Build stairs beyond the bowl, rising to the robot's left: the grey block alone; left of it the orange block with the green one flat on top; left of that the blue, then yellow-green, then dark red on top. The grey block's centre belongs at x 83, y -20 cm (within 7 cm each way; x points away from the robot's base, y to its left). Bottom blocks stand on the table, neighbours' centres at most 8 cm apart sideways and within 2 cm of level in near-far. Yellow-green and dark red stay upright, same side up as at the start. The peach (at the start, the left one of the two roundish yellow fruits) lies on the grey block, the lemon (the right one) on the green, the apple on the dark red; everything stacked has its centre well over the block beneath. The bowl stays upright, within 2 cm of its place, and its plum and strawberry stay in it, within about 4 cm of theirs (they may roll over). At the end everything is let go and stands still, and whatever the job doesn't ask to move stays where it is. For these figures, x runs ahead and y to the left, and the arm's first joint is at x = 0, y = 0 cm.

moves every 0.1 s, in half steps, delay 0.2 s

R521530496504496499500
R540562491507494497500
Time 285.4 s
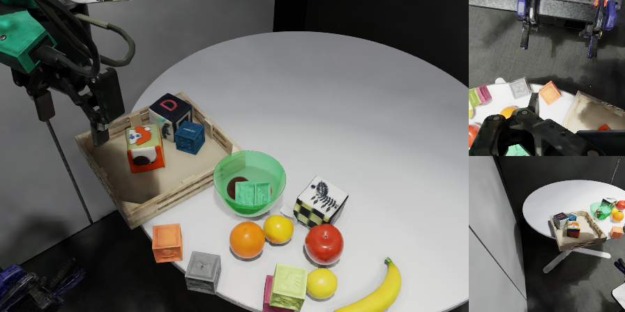C546 R451594345493599487412500548088e386503260

R568604487513488494500
R585634480518482493500
R596650476520480492500
R599656474520478492500
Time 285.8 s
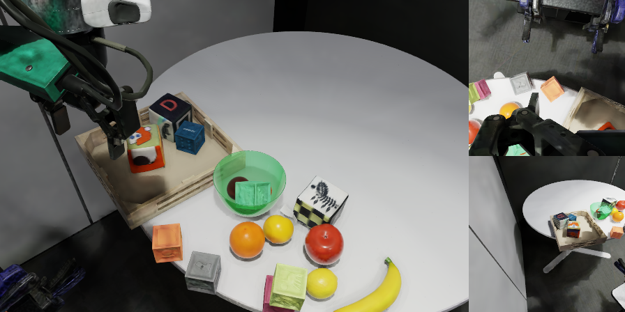C546 R457602345494599491411499546088e388502261

R596656480520476490490
R592654485520476490491
R592660489520476490493
R589666493522476490500
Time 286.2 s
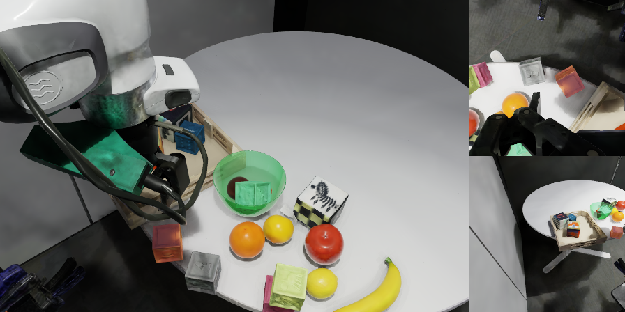C546 R470625342498600503407497536082e397501269

R585666504520478490500
R582664510516478489500
R569638511510482488500e606558667
R563614512507484487500e592560636
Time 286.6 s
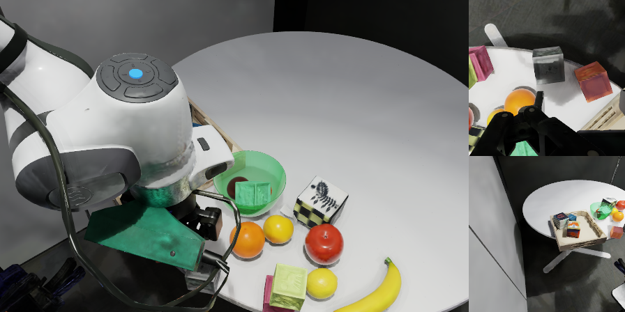C546 R481648341500599517404496527079e412502286

R543576510504488491500
R526540503501492494500
R518510501501494494500
R515492505503496494500
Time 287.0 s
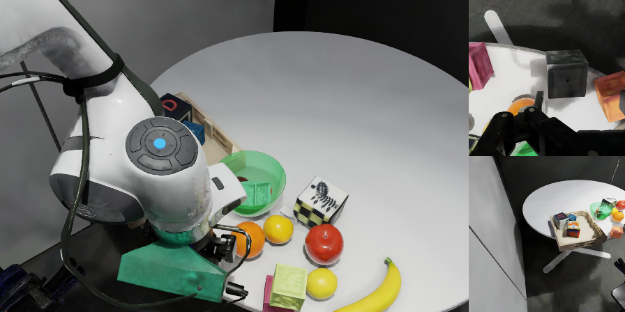C546 R486664341502598520402498521079e423508303

R513486505503498494500
R513488505
R512488502
R512488502
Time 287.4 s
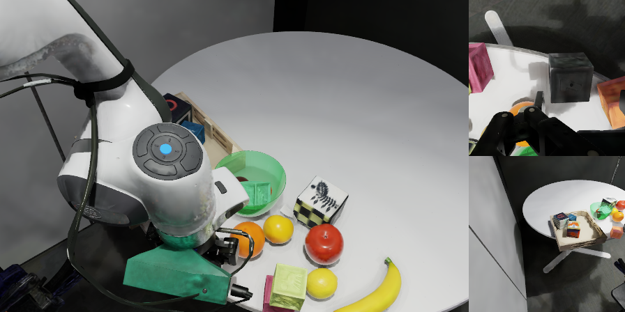C546 R486665341502598520402498519079e425509306

R508490502
R506490503
R502492502
R500496502
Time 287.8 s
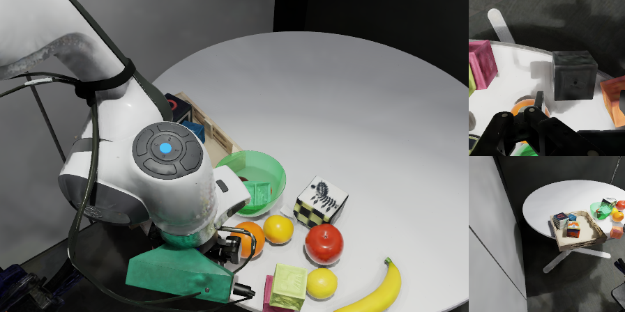C546 R488664342503598520402499519079e425509305

hold
R496500497
R496502497
R496502497
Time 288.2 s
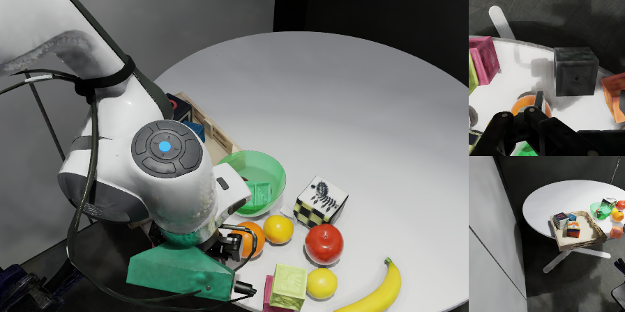C546 R488663342504598521402500519079e425509305

R496502497
R496502497
R496502497
R496502497
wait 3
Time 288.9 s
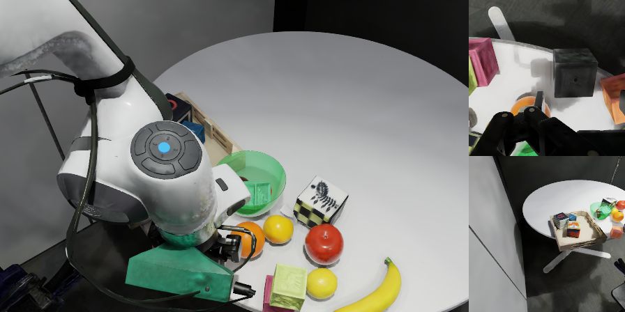C546 R488664342504598521402500519079e425509305

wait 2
R504526503500496500500
R507552505500494500500
R509576508
R516592513
R519592516
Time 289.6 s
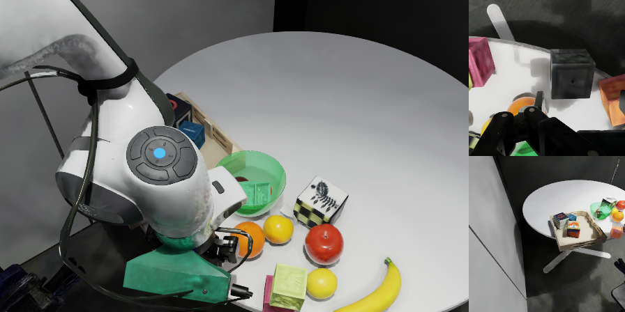C546 R486666342504597522402500517079e426510306

R521586518
R521574518
R521564518
R521552516
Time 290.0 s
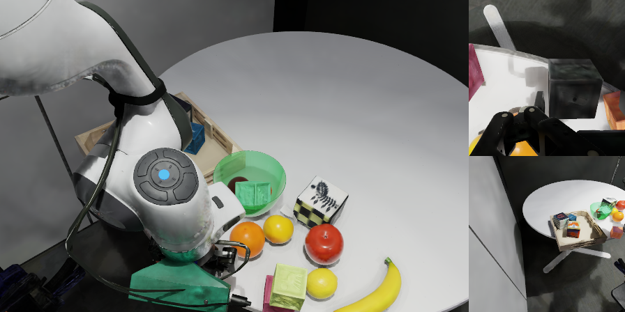C546 R486676343503598521401500516079e433516312

R520544514
R515528509
R507514505
R507510505
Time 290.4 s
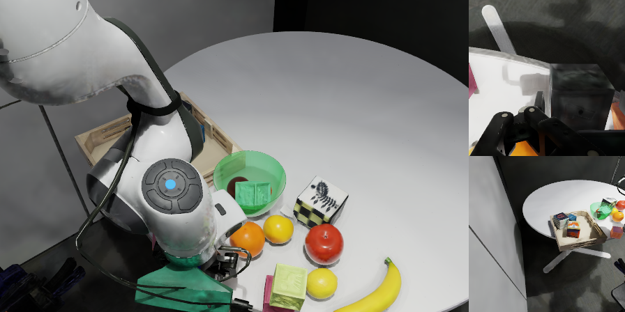C546 R487681344503598521401500516079e437520315

R507508505
R507508505
R509508506
R509508506
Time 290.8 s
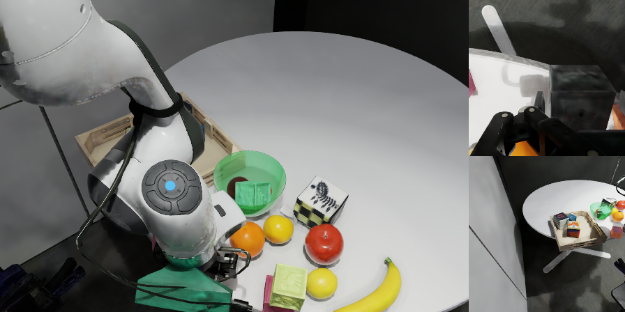C546 R487682344503598521401500516079e438521316

R509508504
R509508504
R507508503
R504508503
R502506502
R500504502
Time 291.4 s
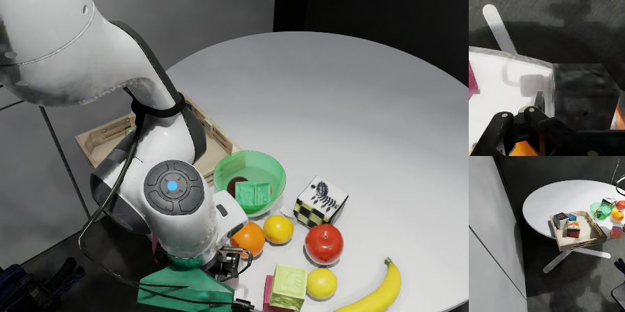C546 R488682344503598521401500516079e438521316

hold
hold
hold
hold
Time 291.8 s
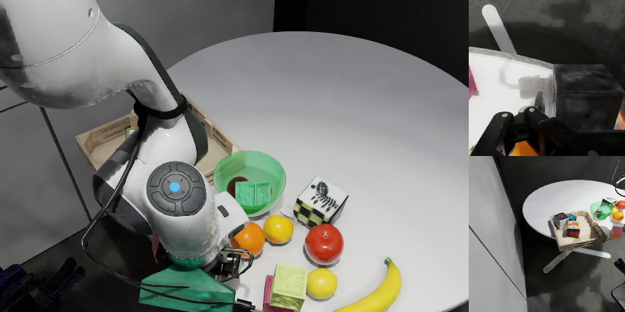C546 R488683345503598521401500516079e439522317

R500498500500500500460
R500498500500500500460
R500498500500500500460
R500498500500500500460
R500498500500500500460
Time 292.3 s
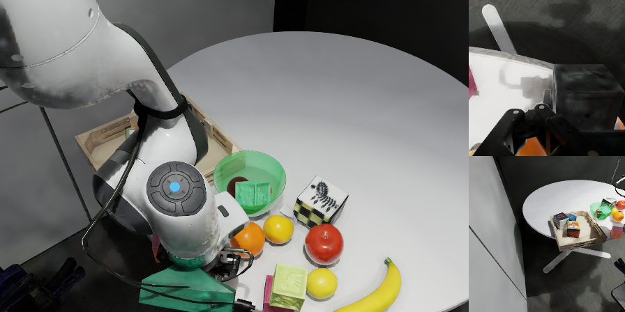C546 R488683345503598521401500516059e439522317

R500498500500500500460
R500498500500500500460
R500498500500500500460
hold
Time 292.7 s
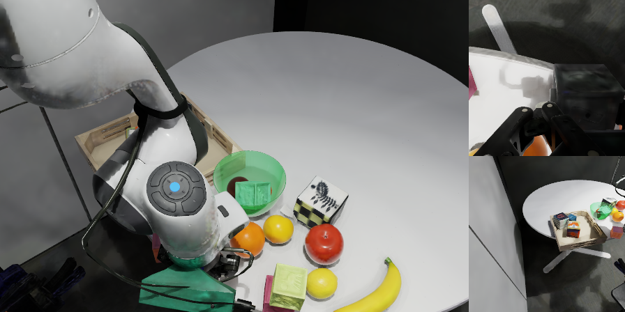C546 R488683345503598521401500516052e439522316

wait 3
R494472497
R491448496
R489420494
R485400493500504500490
R492374511502510502490
R499356526503516505490
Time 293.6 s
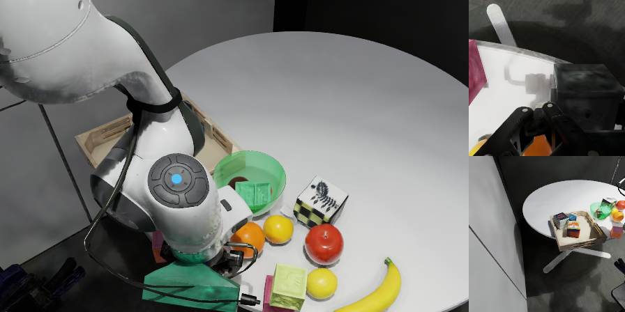C546 R490679345505598520401502515052e436519315

R529358559503520507490
R554366582503524507490
R576394594503526507490
R595418602501526506490
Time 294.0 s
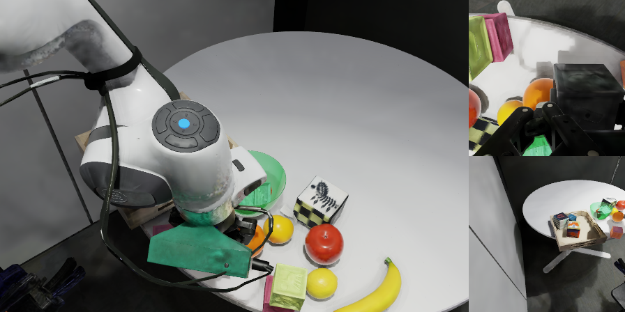C546 R496660351507598520402503521052e426511308

R608442606497526506490
R620460609495526505490
R627476614493526505490
R632488617491526504490
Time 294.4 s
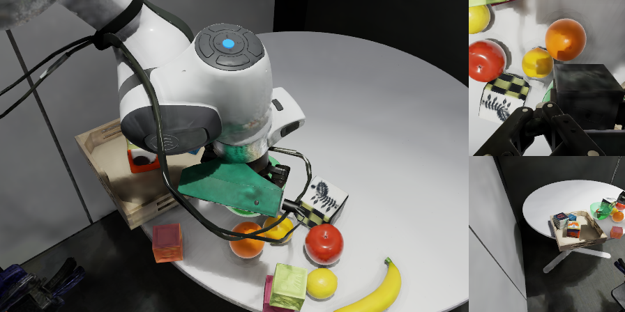C546 R510644367509597524405501532052e425510308

R637504622489524504490
R641514625489524504490
R641542623489524504490e591642599
R640566619489526502490e601666591
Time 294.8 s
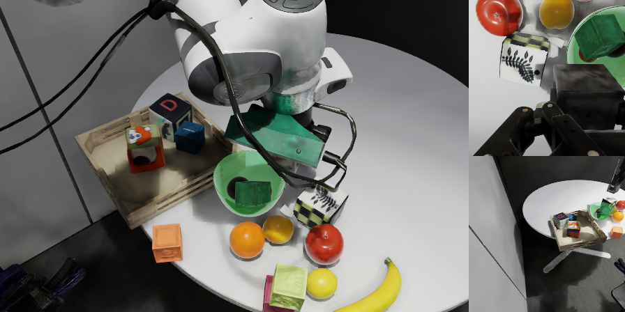C546 R528639384510597524409499542052e432520318

R627610604489526502490
R612646595491526502490
R586664573491524502490
R562670559493522503490
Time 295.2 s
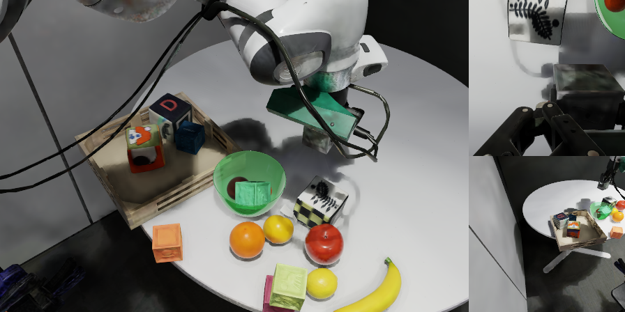C546 R546646401512597521415499553052e443538330

R537640540494516501490
R521606528496510501490
R512574523498506502490
R508554522
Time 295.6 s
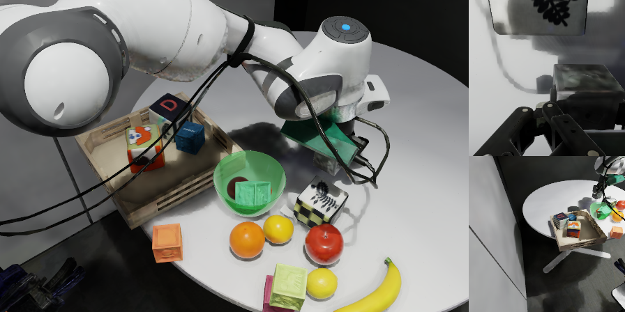C546 R554670406513598517420500560052e452562336

R505548517
R501548515
R495534505
R488518500
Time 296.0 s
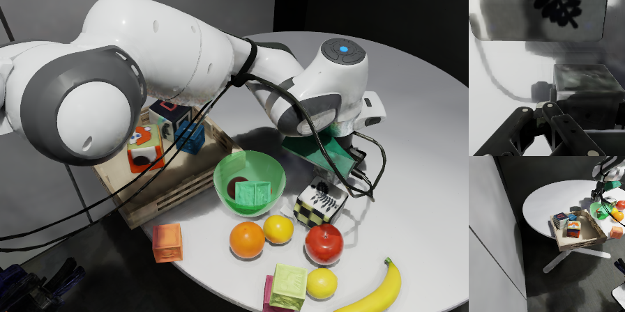C546 R556679408513598517420500560052e455571336

R489504502
R489498504
R489498504
R487498504
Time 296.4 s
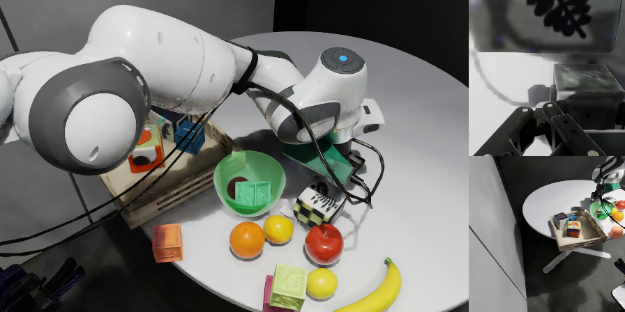C546 R556682407513598517421500561052e455574336

R487500504
R487500504
R489498502
R490498500
R492498498
R494498497
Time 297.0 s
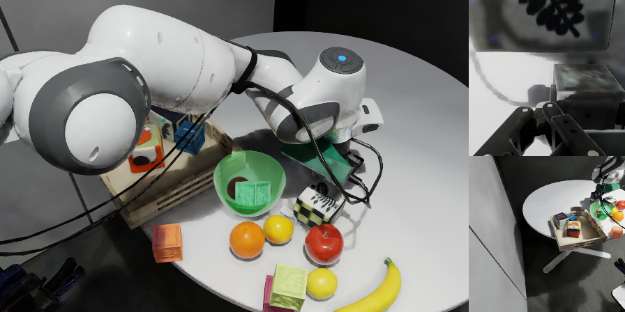C546 R555682408513598517421499561052e455574336

R497496495
R499496496
R501498496
R501498496
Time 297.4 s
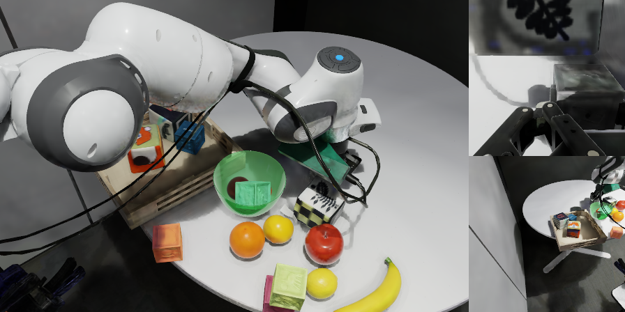C546 R554682408512598517421499562052e455573337

hold
hold
hold
hold
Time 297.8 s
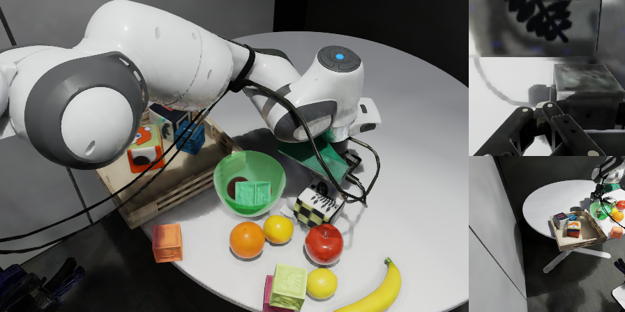C546 R554682408512598517422499562052e454572337

hold
hold
R502506498
R502510500
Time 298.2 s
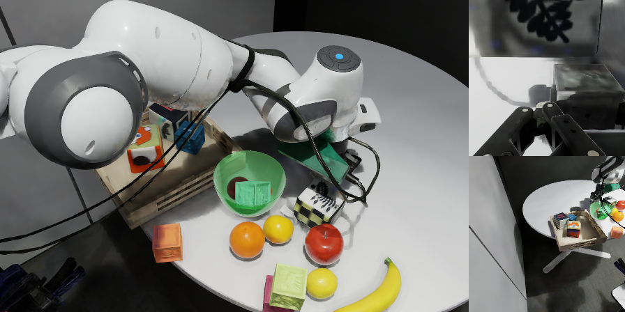C546 R554682408512598517421500562052e454572337

R502510500500502498514
R502510500500502498511
R502510500500500500511
R502508502
R502506502
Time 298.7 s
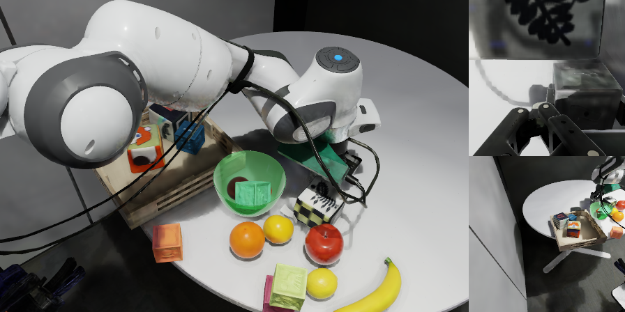C546 R554682407513598516422500562061e454572337

R502506502
R502506502
R502506502
R502506502
R504504503
R504502503
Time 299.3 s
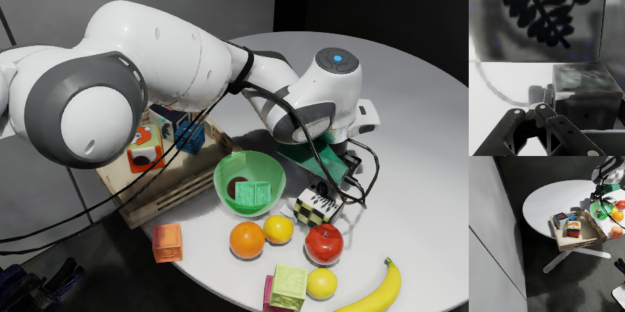C546 R554683407513598516422500562063e454573337

R499478496
R492454488
R483416481500508500500
R468384474500514502500
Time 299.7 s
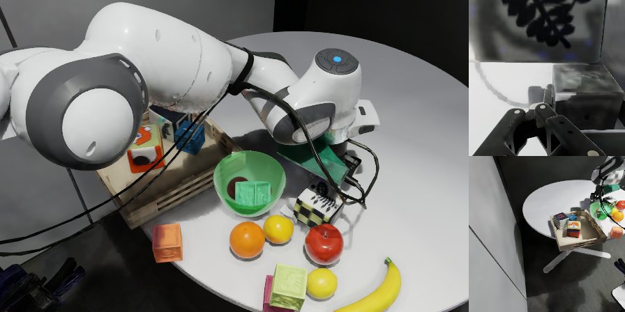C546 R554683407513598516421500562063e454572337

R433362459500522502500
R399352444501528504500
R360370424501532506500
R332394409501534506500
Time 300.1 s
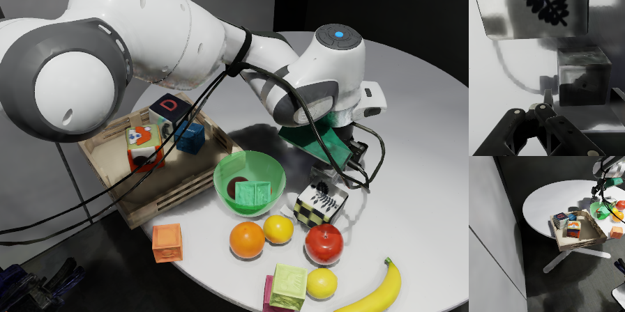C546 R555669406517597515426502567063e450562337

R310426396501534506500
R297452390501534506500
R292472385501534506514
R290480382503534505514e391358410
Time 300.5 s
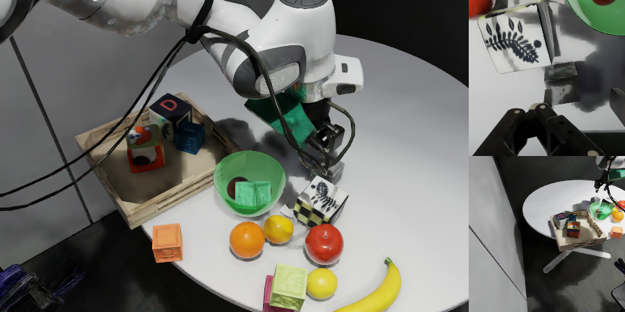C546 R539653399519597512438502578063e436539336

R292486383503532505511e399370399
R292488383503532505500
R292490385505532505500
R291492389507532505500
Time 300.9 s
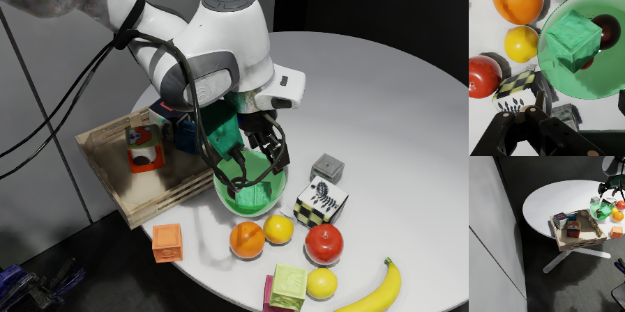C546 R515651386521598507453503588077e420523330

R289504392507530505500
R288514394509530508500
R305538403510530510500
R324562411510528510500
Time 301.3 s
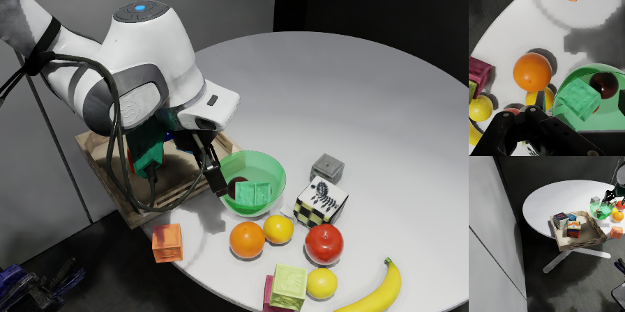C546 R491650372524597502469506595077e408512319

R375572431510522510500
R424570449507516507500e516508513
R461544470505510505500
R483520484504508503500
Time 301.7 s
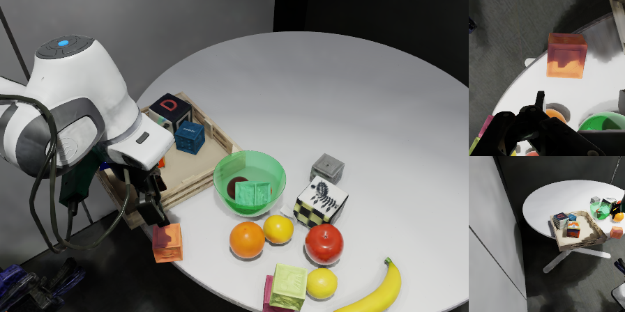C546 R469658362522597502481502598077e402507312

R487506491
R485504495
R485504495
R485504495
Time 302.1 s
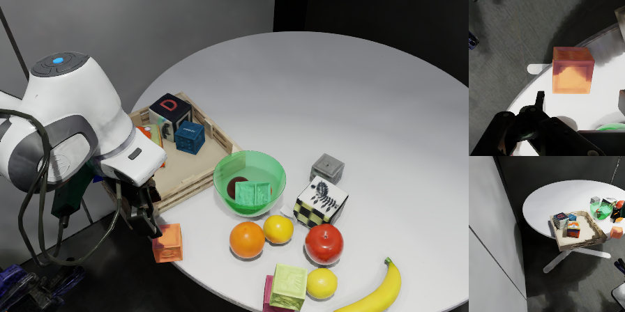C546 R467662360522598501485502599077e404508314

R485504495
R485504495
R485504493
R489502492
